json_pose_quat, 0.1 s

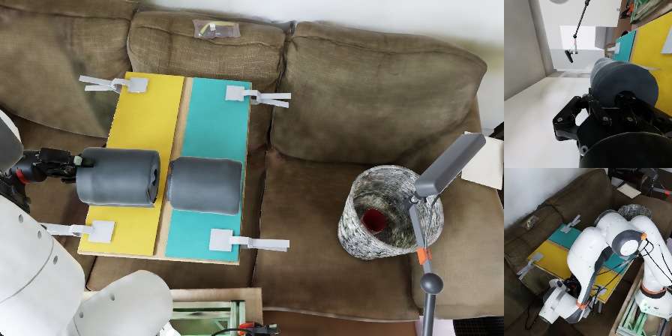R 353 112 662, -1 -100 0, 0 0 -100, 46. Camera 3 -204 1413, 43 -6 -90, -1 -100 6
{"arm": {"position": [0.353, 0.112, 0.662], "rotation": [0.004, -0.001, -0.707, 0.707], "gripper": 0.046}}

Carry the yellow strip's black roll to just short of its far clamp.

{"arm": {"position": [0.353, 0.115, 0.662], "rotation": [0.003, -0.002, -0.707, 0.708], "gripper": 0.007}}
